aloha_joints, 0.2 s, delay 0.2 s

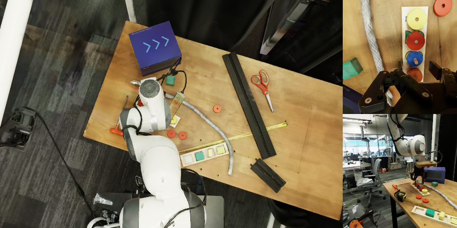R joints -6 24 13 -119 -9 141 -49, 583 66 49, -1 -3 -100, -88 47 -1, 55. Camera 332 -14 1374, 17 1 -99, 6 -100 0
[-0.110, 0.418, 0.230, -2.071, -0.165, 2.458, -0.854, 0.68]

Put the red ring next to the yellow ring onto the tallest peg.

[-0.183, 0.363, 0.242, -2.157, -0.115, 2.501, -0.959, 0.67]
